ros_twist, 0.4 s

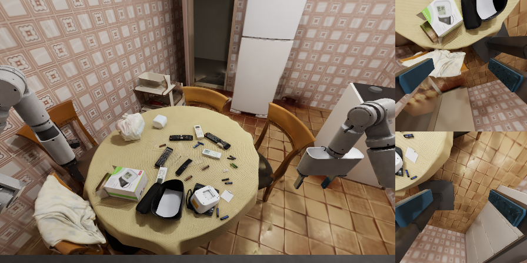R 403 -425 299, -2 -1 -100, 0 -100 1, 94. L 405 423 397, -7 -2 -100, -65 -76 6, 94. Base. Camera 56 -1 879, 75 0 -66, 0 -100 0

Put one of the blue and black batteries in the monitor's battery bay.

right_twist: {linear: {x: 0.000, y: 0.000, z: 0.000}, angular: {x: 0.00, y: 0.00, z: 0.00}}
right_gripper: {position: 0.094}
left_twist: {linear: {x: 0.000, y: 0.000, z: 0.000}, angular: {x: 0.00, y: 0.00, z: 0.00}}
left_gripper: {position: 0.094}
cmd_vel: {linear: {x: 0.042, y: -0.025}, angular: {z: 0.048}}
